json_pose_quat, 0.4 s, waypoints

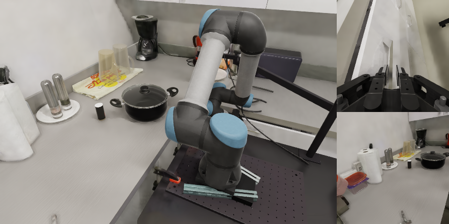R 478 -43 -83, 41 -72 -57, -81 0 -58, 16. Camera -521 -38 675, 74 35 -58, 43 -91 0
{"arm": {"position": [0.478, -0.043, -0.083], "rotation": [0.062, 0.535, -0.704, 0.462], "gripper": 0.016}}

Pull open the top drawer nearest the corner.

{"arm": {"position": [0.482, -0.044, -0.082], "rotation": [0.060, 0.530, -0.705, 0.469]}}
